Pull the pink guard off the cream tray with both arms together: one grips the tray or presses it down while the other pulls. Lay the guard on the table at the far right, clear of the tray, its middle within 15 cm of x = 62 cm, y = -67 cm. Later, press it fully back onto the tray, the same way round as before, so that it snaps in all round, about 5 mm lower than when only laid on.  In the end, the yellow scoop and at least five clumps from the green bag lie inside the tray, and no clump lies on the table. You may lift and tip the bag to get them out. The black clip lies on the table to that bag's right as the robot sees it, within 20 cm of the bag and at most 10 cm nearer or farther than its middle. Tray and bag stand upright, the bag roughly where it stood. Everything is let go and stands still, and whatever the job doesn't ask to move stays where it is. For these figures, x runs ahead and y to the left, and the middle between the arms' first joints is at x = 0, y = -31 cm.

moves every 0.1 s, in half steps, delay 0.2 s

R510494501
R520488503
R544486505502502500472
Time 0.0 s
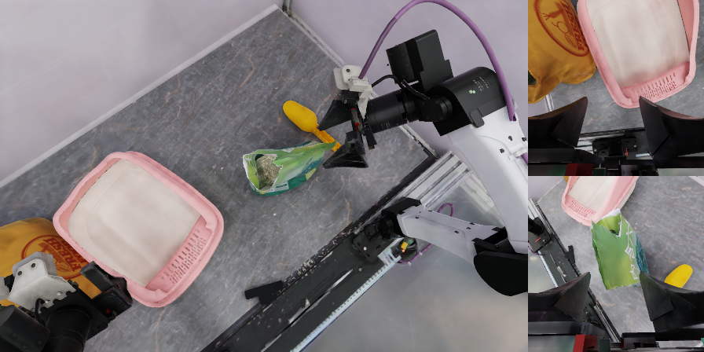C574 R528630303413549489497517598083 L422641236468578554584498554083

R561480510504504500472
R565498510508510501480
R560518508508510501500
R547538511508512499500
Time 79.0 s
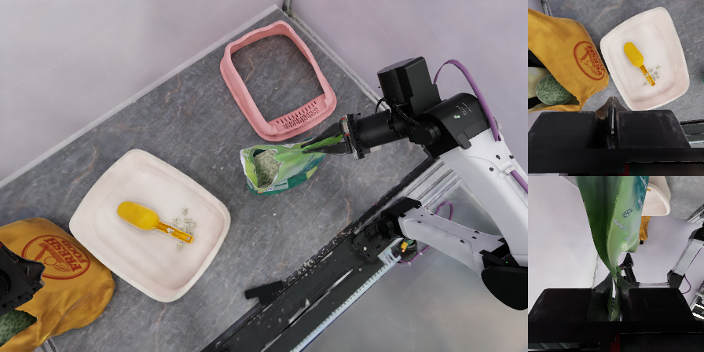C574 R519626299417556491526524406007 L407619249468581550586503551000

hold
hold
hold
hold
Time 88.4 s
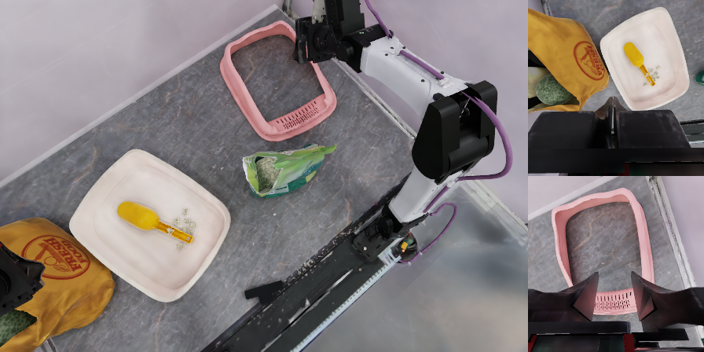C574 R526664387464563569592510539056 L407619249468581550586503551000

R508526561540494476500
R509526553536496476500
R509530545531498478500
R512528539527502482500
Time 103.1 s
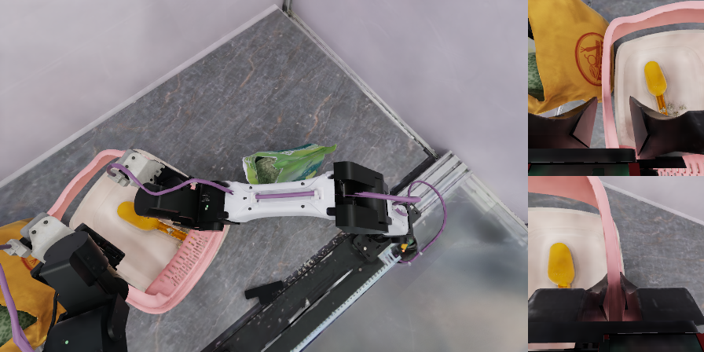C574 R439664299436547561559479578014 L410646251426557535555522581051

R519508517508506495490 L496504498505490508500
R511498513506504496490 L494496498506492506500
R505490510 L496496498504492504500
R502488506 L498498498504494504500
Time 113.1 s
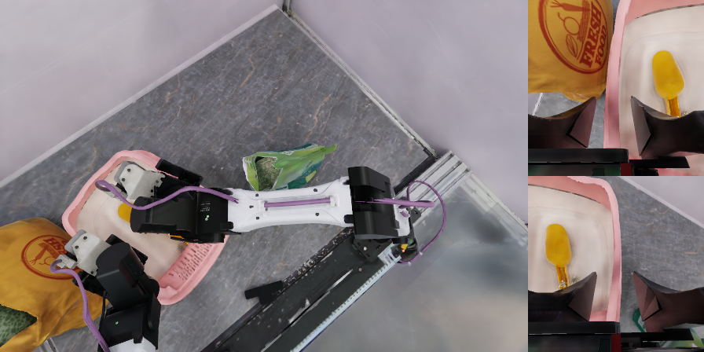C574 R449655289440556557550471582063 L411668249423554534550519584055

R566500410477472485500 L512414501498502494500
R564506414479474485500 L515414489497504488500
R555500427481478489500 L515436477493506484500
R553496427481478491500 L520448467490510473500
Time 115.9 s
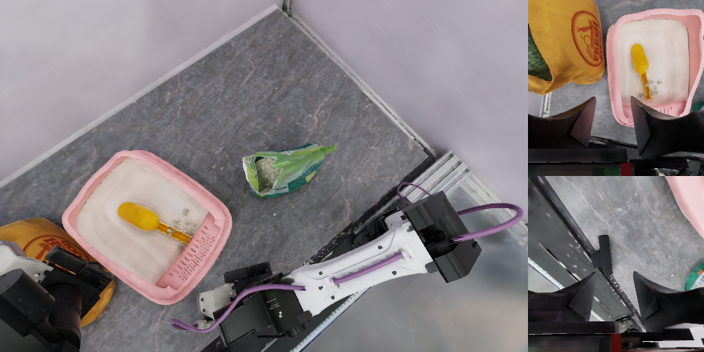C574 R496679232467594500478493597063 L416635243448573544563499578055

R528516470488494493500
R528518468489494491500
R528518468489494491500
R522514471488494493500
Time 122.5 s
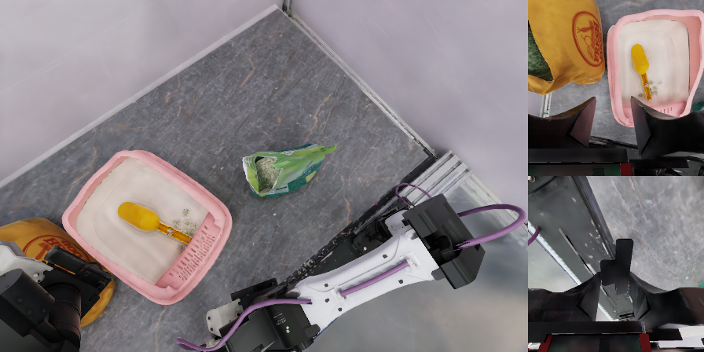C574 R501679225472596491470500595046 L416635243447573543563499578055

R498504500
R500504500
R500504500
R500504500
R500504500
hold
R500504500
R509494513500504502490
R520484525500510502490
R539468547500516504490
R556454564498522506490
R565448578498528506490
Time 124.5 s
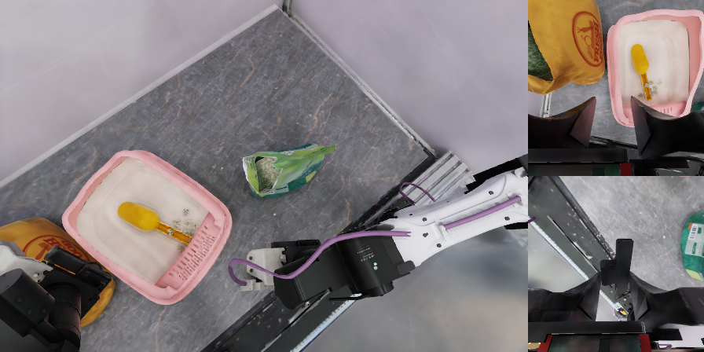C574 R518657247457590496495503600046 L416635243447573543563499578055

R553498551501520492490
R557490556500522494490
R561488556500522494490
R551496549501520492490
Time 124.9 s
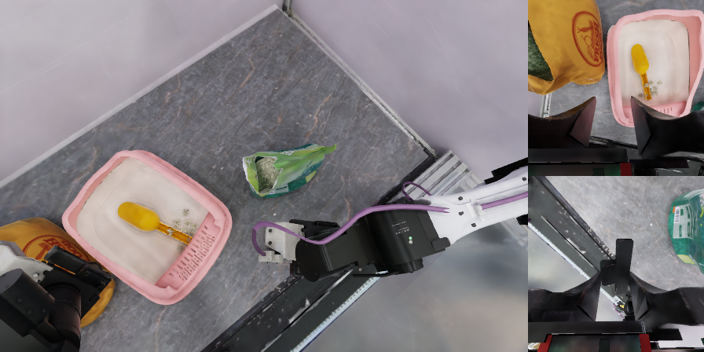C574 R524652254454589498503503600046 L416635243447573543563499578055

R555492554499520492490
R557488554499520492490
R547492545499516492490
R549484543496514496490
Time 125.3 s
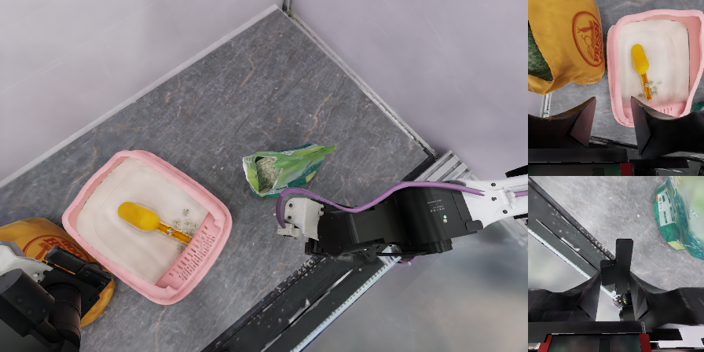C574 R530649263454588504516504599046 L416635243447573543563499578055

R549476545494512498490
R538480536494510498490
R542478541494510500490
R546480541494508500490
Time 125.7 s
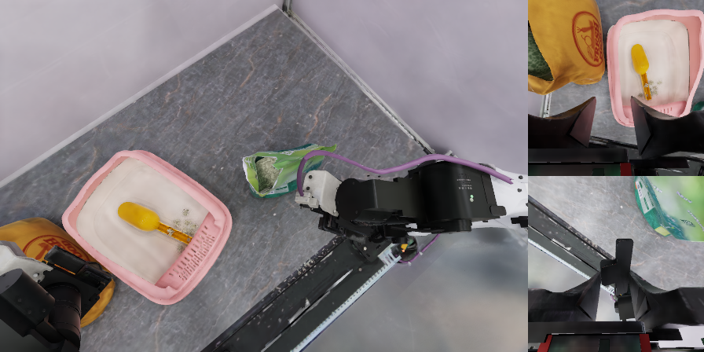C574 R537645273454588510528504596046 L416635243447573543563499578055

R536486532494508498490
R538484538494508500490
R538486538492504499490
R543494557490512499490
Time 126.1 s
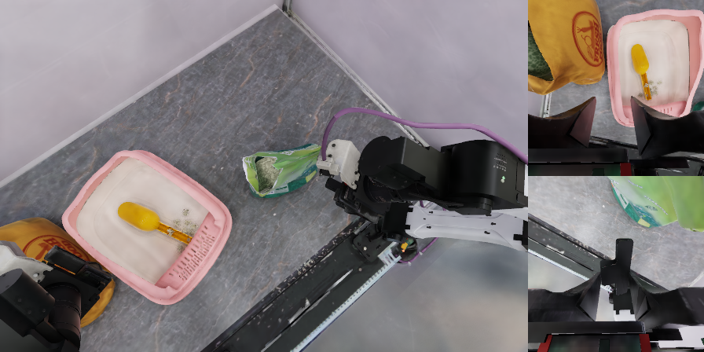C574 R543642279453587514535504593046 L416635243447573543563499578055

R544500561490512501490
R535514556490506499490
R527524556488504499490
R512536557490502499490
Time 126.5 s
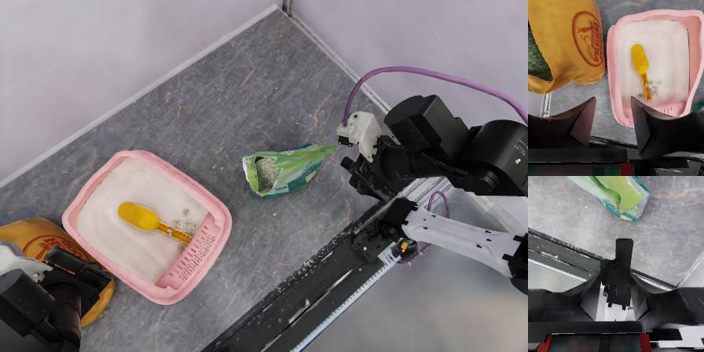C574 R552641292457588521552505585046 L416635243447573543563499578055

R502550560488504499490
R492562564488506497490
R484568569490508497490
R477570573494512498490
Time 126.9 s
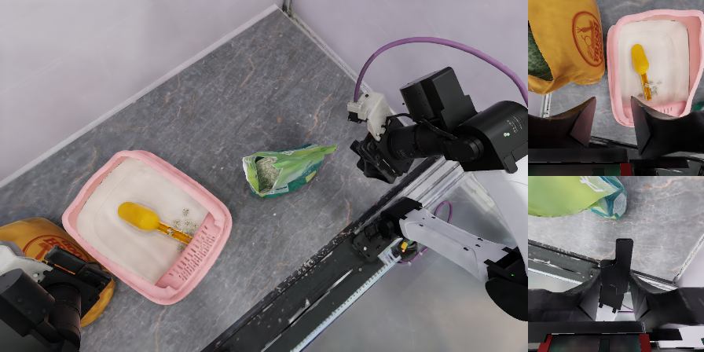C574 R556646300462590520558506581046 L416635243447573543563499578055

R477570575496514496490
R477572575498518494490
R477574577498522494490
R477580575498522494490
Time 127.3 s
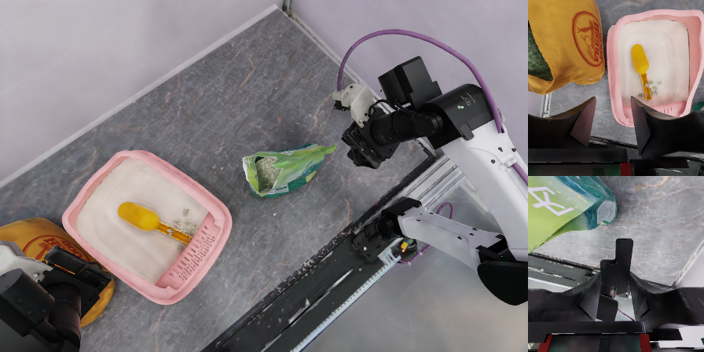C574 R554655310466592519562506578046 L416635243447573543563499578055

R475580573499522492490
R474582568499522492490
R474584566499522492490
R474586560499520492490
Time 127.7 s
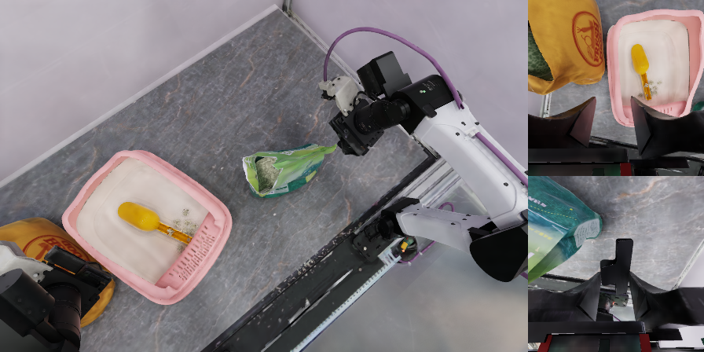C574 R551667322475594521570503571046 L416635243447573543563499578055

R474588556501520492490
R477592549500518494490
R479594543500516494490
R486572529498514498490
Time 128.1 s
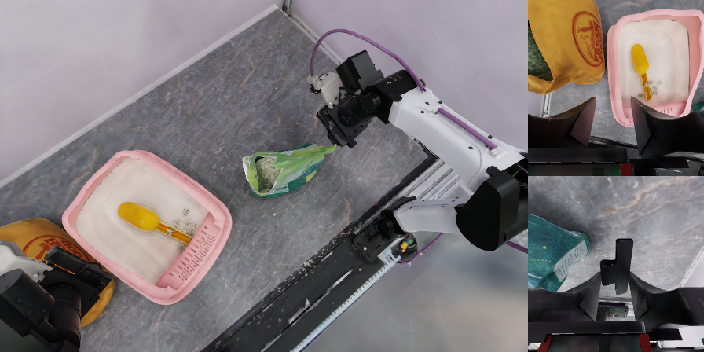C574 R548677329480595522574500567046 L416635243447573543563499578055

R489566519500510500490
R492562507500508500490
R494560502
R496562496
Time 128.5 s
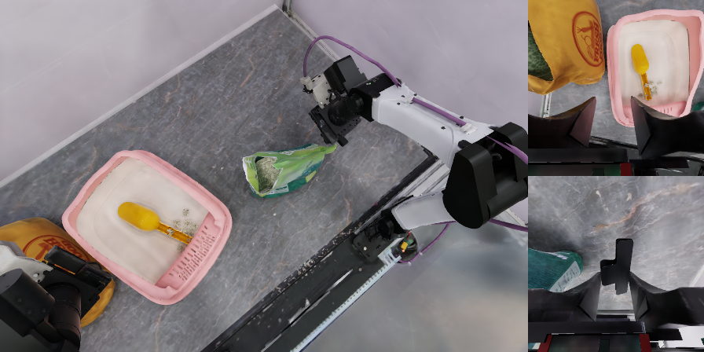C574 R546685333483595524577498564046 L416635243447573543563499578055

R496556496
R498550494
R498546494
R499544492
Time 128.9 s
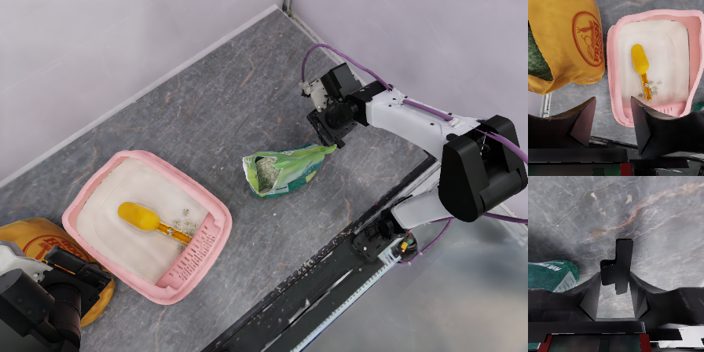C574 R546691334484596525578497563046 L416635243447573543563499578055

R501538490
R501538488494502500490
R501538488494502500490
R501540486494502500490
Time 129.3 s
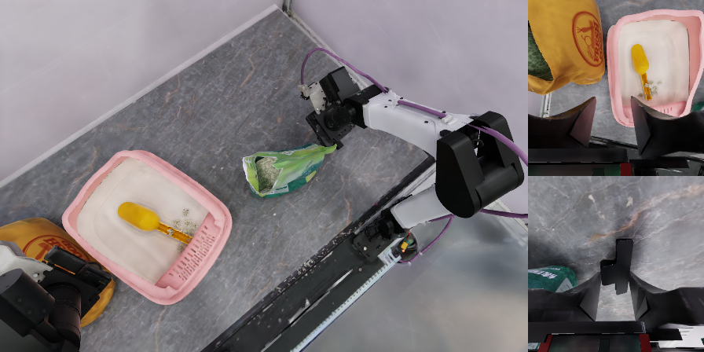C574 R546693334483595525578497563046 L416635243447573543563499578055

R503538484492502499490
R503532484494502500490
R503526486494502500490
R503524486494502500490
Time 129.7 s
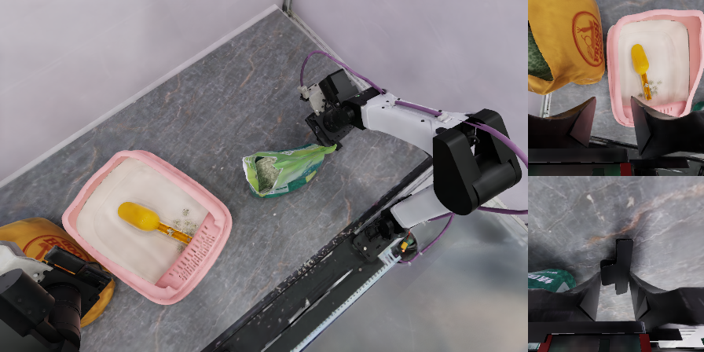C574 R546695334483595525578497563046 L416635243447573543563499578055

R503524484492502499490
R503524484492502499490
R503522486492502499490
R501514490
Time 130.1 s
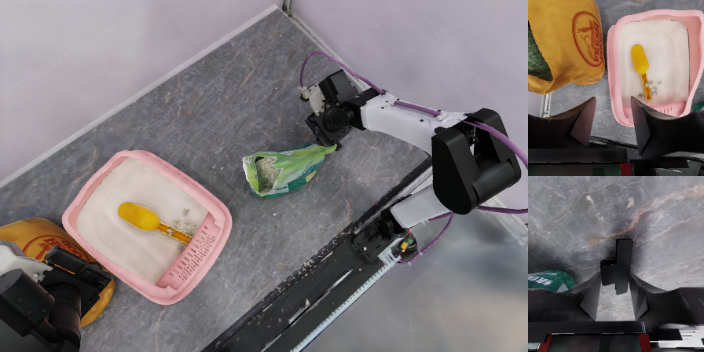C574 R546697334483595525578497563046 L416635243447573543563499578055

R498504496
R498502498
hold
hold
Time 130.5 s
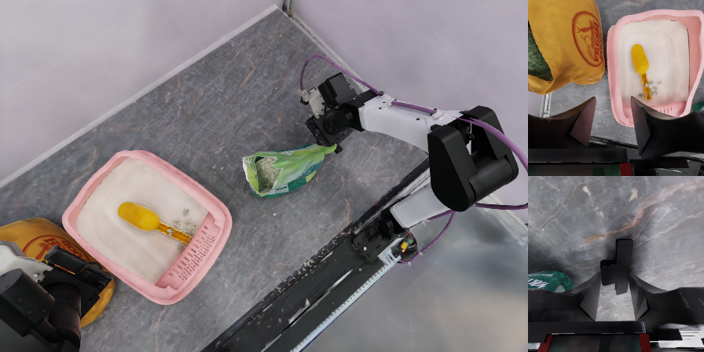C574 R546698333484596523578498562046 L416635243447573543563499578055

R498502498
R498502498
R498502498
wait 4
R498502498500500500516
R498502498500500500516
R500502498500500500516
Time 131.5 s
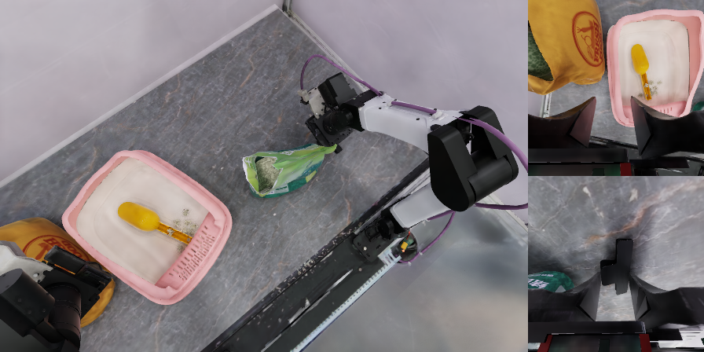C574 R546698333484596523578498562046 L416635243447573543563499578055

R506502500
R506502500
R506502500
R506502500
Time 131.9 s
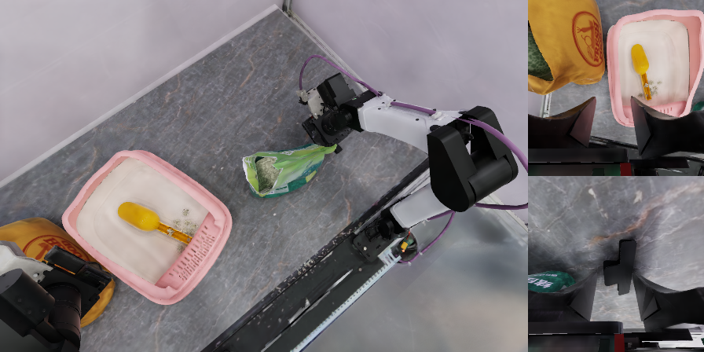C574 R545698333483596523578499562061 L416635243447573543563499578055

R506490500
R506478500
R504448500
R504416500
R504378500
R501346508506500502500
R506338502508500502500
R513348489
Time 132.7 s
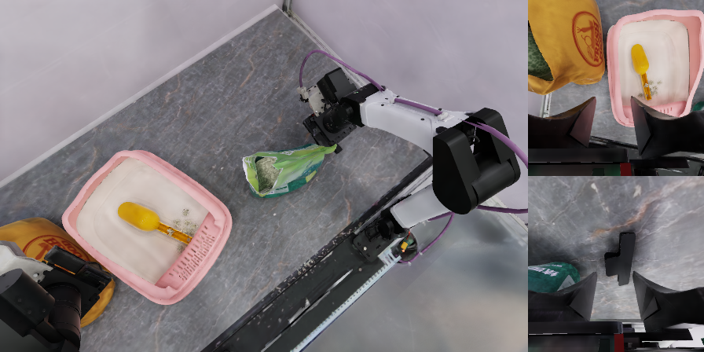C574 R545689333484596521578499562061 L416635243447573543563499578055

R519380479
R520406475
R517434479
R515448487
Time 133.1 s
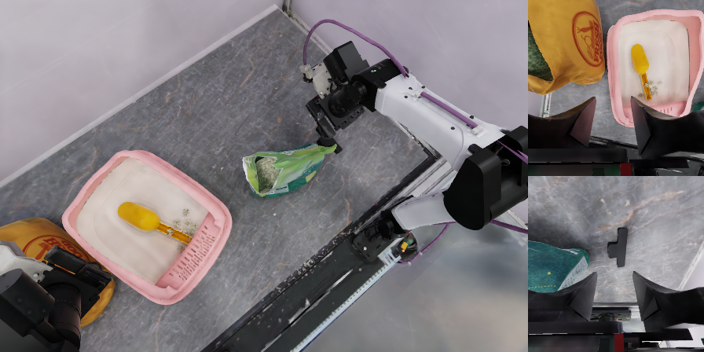C574 R545673333483596523578499562061 L416635243447573543563499578055

R510454493
R506454500508500502500
R504454504510500505500
R502454506510500505500
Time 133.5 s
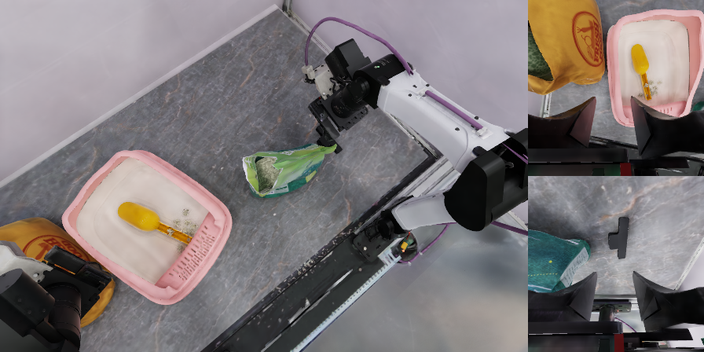C574 R547672331486597519578500562061 L416635243447573543563499578055

R502458506510500505500
R502474502506500502500
R502494498
R502506498
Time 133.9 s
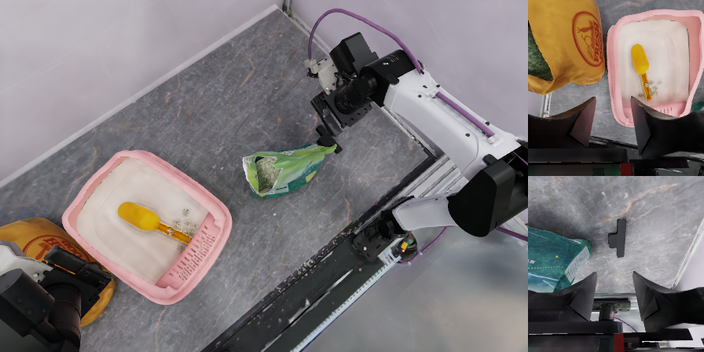C574 R546666332483596524578499562061 L416635243447573543563499578055

R502506500
R500506502
R500506502
R500506502
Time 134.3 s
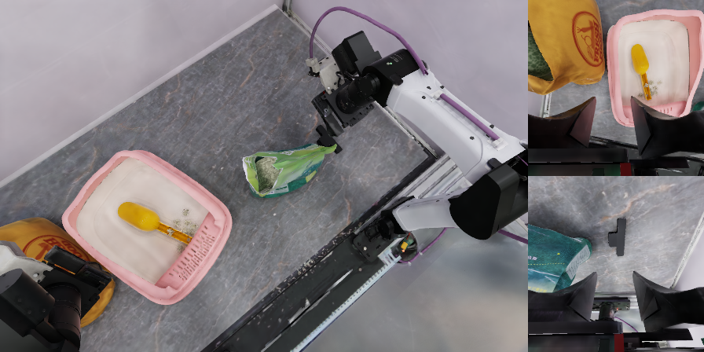C574 R547666331483596523578499562061 L416635243447573543563499578055

R500506502
R500506502
R500506502
R500504502
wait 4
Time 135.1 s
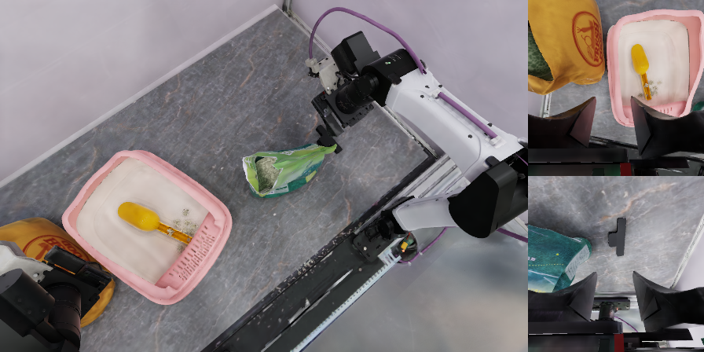C574 R547666331484596523578499562061 L416635243447573544563499578054

L498510502500500504492
L498518504500498506492
L494542508495494512494
L490562507493490516500
L487574511491488521500
L481576513492484526500
